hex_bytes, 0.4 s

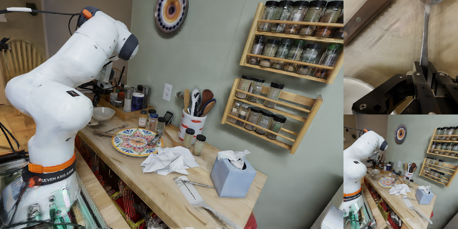R -438 484 1055, -18 98 -6, -18 2 98, 12. Camera 507, 7 38 92, 98 -18 0

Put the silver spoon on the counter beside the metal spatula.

7FB8017FC7FB7F2805972
